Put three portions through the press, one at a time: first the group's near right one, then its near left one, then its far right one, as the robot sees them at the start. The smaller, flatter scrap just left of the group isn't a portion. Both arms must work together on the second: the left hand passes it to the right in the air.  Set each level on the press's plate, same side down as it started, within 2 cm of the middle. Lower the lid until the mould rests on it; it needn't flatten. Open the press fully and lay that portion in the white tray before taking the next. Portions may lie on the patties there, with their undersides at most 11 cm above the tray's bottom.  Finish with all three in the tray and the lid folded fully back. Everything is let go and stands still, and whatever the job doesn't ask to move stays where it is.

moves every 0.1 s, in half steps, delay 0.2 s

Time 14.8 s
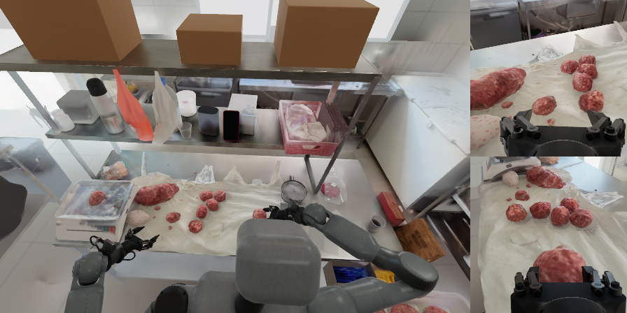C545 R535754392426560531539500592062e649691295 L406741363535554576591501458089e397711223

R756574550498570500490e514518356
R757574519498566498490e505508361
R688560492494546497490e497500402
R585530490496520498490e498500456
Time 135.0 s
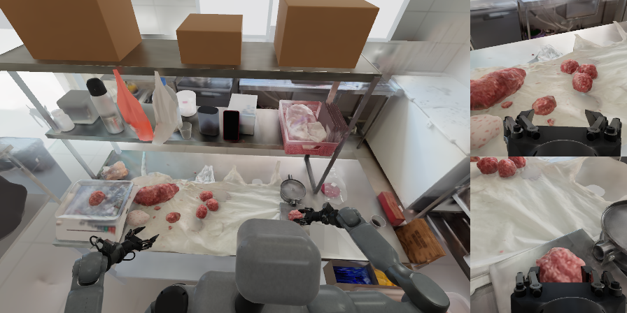C545 R587774401438568538553501585059e651698284 L406742363535554576590501457083e397711223

R502514500
R500514500
R500500500
hold
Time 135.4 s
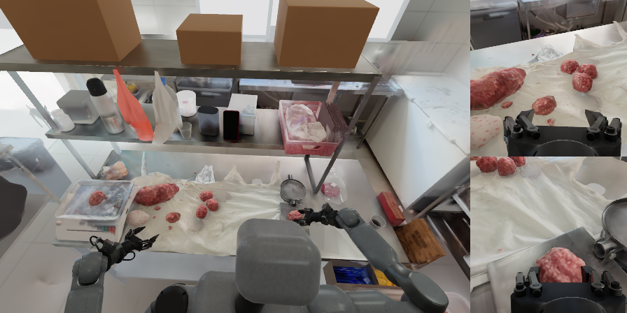C545 R587776401437568538552501585059e651698285 L406742363535554576590501457083e397711223

hold
hold
hold
R500502500500500500531
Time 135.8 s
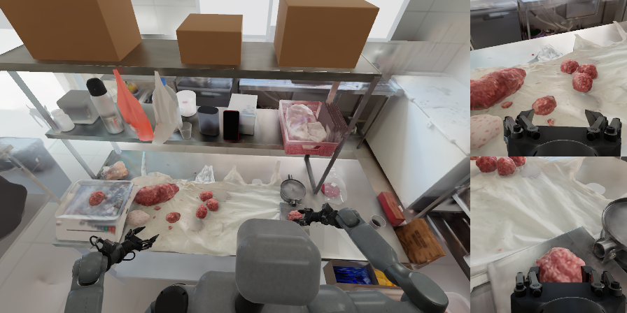C545 R587776401437568538553501585059e651698285 L406742363535554576590501457083e397711223

R500502500502500500531
R500502500500500500523
R500504498500500500507
hold
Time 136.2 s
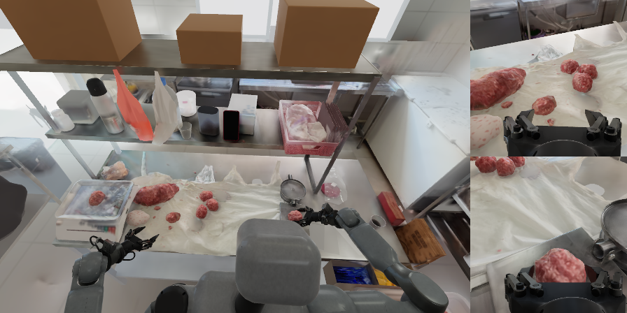C545 R587776402438568538553500585088e651698285 L406742363535554576590501457083e397711223

hold
hold
R501460510502506502500
R502422522504514504500
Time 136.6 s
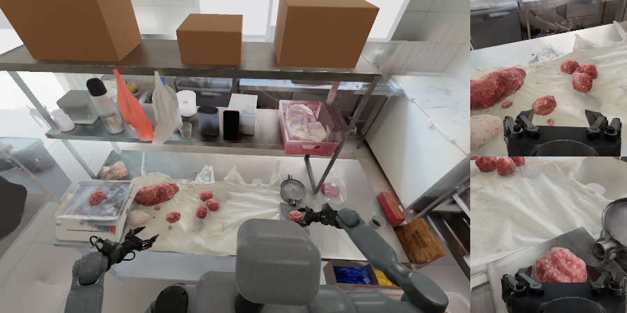C545 R587776402437568539553500585088e651698284 L406742363535554576590501457083e397711223

R502400546511524507500
R504406558513532507500
R502416562513532507500
R500418566515532509500
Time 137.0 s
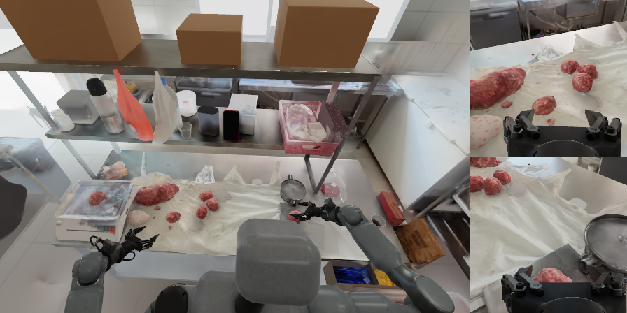C545 R588763408441564549564500577088e651696282 L406742363535554576590501457083e397711223

R501424572513532509500
R497430573513530507500
R496430579513532509500
R491432577513532509500
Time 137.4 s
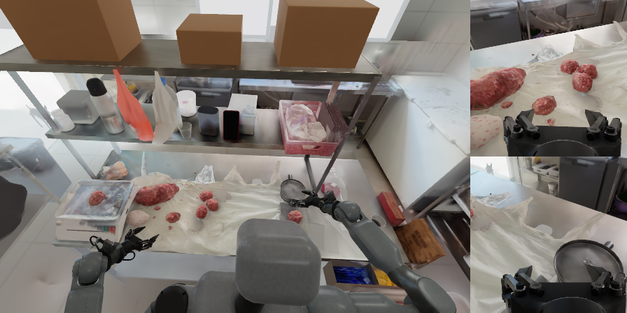C545 R590748422453556568582498558088e651696283 L406742363535554576590501457083e397711223

R492434581513530509500
R488436582513530509500
R489462549509516505500
R483484516
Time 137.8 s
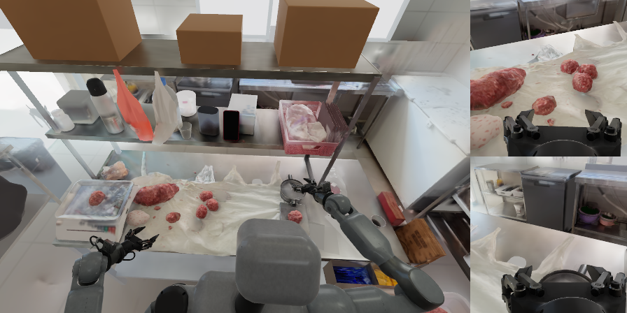C545 R592734440472547584595499532088e650700291 L406742363535554576590501457083e397711223

R498496502
R500496502
R500496502
R500496502
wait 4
R501510510496502502500e497502510
R503538534491510507500e490508539
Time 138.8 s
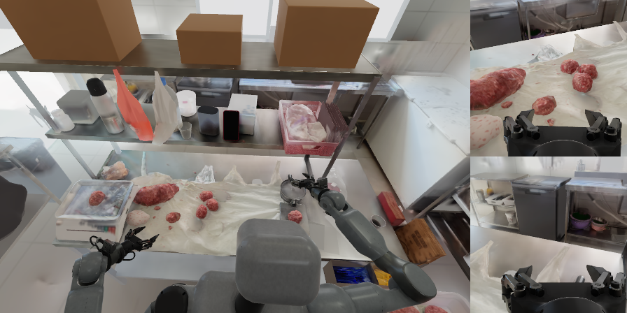C545 R590732442472545585595499531088e649701296 L406742363535554576590501457083e397711223

R506580564481518512500e477510577
R498610585473522513500e462506608
R499620593470526505500e448496628
R499608593470528497500e433480635
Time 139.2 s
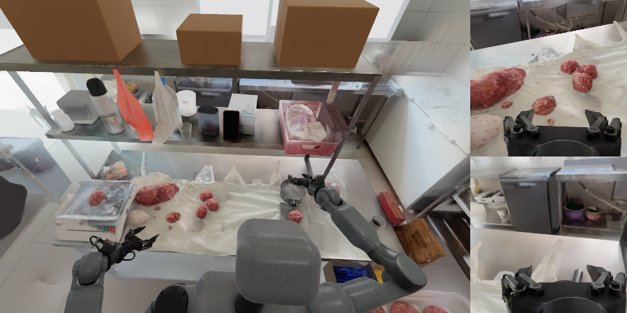C545 R592742451477551583597508521088e646702306 L406742363535554576590501457083e397711223

R504584584473528489500e426466628
R513548573480524484500e424456610
R516520557488518483500e435458581
R516502537495512486500e456470548
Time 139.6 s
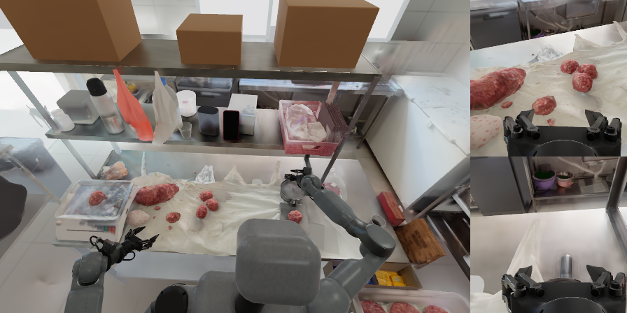C545 R595764469498569572600506496088e633698330 L406742363535554576590501457083e397711223

R506498516497506494500e480486522
hold
hold
R502504498
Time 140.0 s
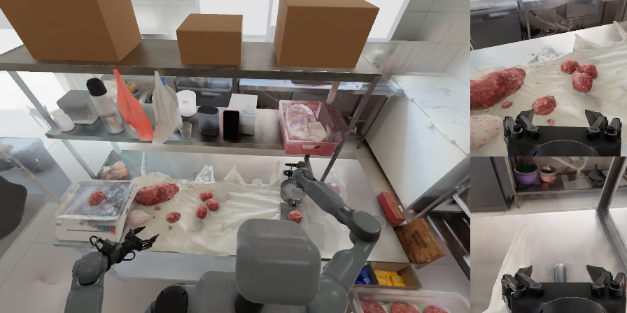C545 R597764474506571571600501491088e626693339 L406742363535554576590501457083e397711223

R502504498
hold
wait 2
R503526514488500501461
R507550527476500502461
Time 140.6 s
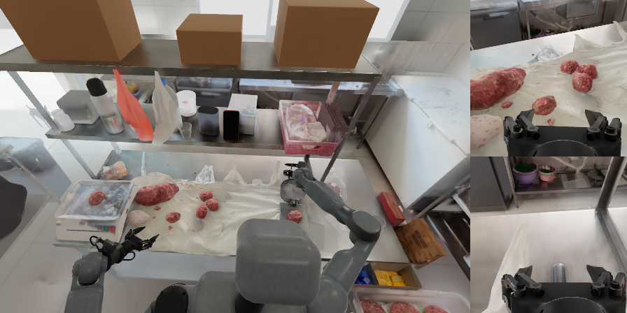C545 R598764474506571570600501490088e624693341 L406742363535554576590501457083e397711223

R505554532476502502472
R500550524480502502490e431488553
R498544516484500502500e434480547
R503518512492500497500
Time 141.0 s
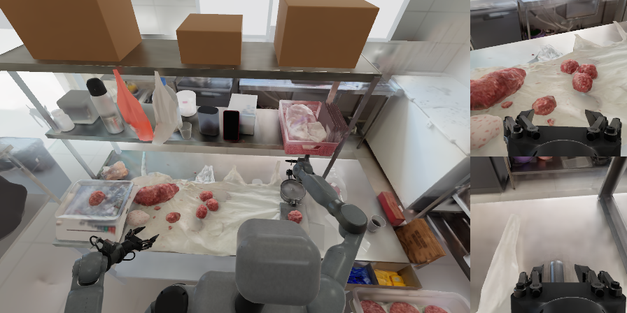C545 R599775478504582557599502490050e616693348 L406742363535554576590501457083e397711223

R503512510
R498520504
R500526500
R500522500e487488507
